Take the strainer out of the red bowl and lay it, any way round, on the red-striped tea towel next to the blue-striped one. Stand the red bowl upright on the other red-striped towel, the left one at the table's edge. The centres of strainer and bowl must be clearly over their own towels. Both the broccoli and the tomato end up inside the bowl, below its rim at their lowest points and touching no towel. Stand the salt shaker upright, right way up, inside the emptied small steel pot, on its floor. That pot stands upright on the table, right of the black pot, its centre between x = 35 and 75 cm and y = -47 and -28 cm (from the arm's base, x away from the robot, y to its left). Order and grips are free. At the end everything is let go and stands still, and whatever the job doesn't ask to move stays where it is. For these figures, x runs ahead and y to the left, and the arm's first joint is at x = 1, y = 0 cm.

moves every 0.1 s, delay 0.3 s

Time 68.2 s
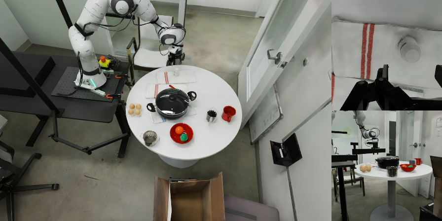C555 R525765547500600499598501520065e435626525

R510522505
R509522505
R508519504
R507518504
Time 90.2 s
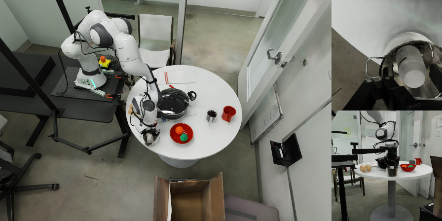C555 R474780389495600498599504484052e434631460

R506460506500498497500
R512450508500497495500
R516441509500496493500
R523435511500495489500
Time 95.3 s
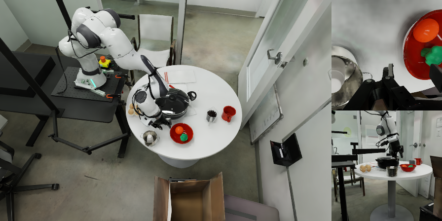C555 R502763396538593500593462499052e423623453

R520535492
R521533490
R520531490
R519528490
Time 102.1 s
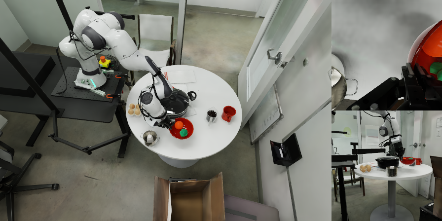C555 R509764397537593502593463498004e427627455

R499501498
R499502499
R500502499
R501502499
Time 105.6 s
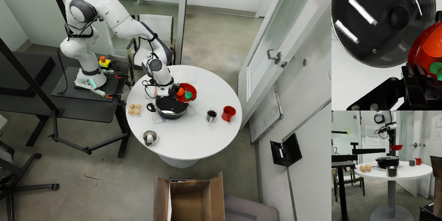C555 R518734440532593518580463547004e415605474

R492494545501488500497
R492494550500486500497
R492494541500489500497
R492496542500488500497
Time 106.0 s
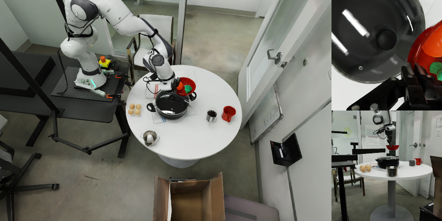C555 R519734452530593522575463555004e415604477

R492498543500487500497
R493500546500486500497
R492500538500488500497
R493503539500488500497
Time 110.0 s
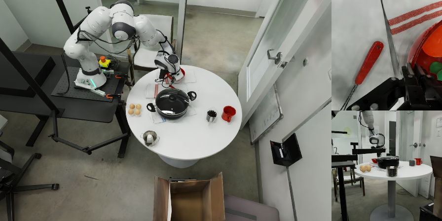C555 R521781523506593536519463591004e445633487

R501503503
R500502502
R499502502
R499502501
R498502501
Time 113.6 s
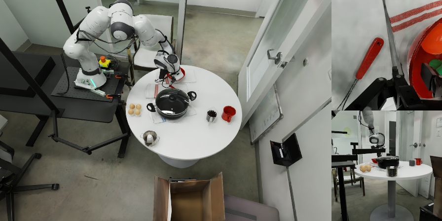C555 R521777521508593537517462591029e443630485

R491435500
R491437501
R491441500499502503500
R491461500499502503500
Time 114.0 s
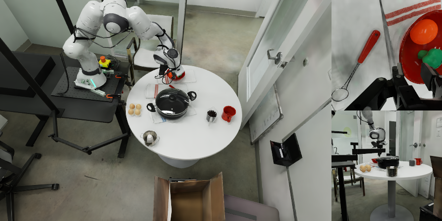C555 R521763519508592538516462591029e436621485

R491479499499502503500
R492494498499502503500
R493502498499502503500
R495503499500502503500
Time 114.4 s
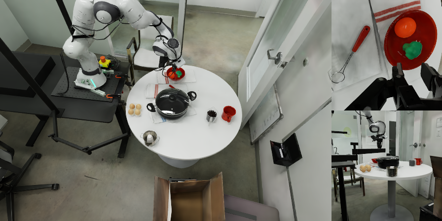C555 R521746520508592538515462591029e428611488

R497502498500502502500
R499500498
hold
hold
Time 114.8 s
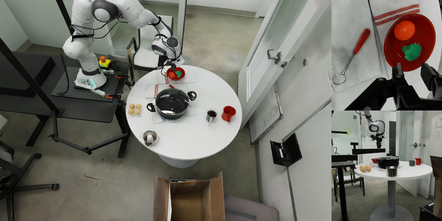C555 R519746520508592537516462591029e426609488

hold
hold
hold
hold
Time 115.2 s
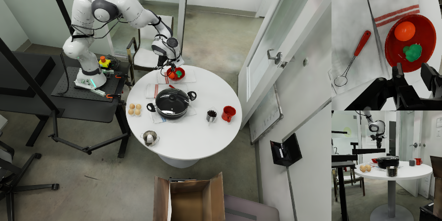C555 R519746519507592537518462591029e426609488

hold
hold
hold
hold
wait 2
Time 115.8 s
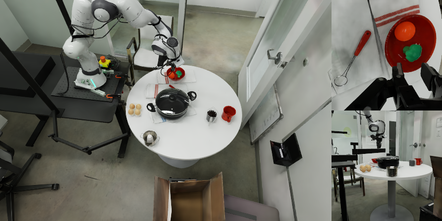C555 R519746519507593537517462591029e426609488

hold
hold
hold
hold
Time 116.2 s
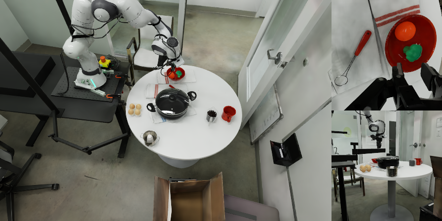C555 R519746519507593537517462591029e426609488

done
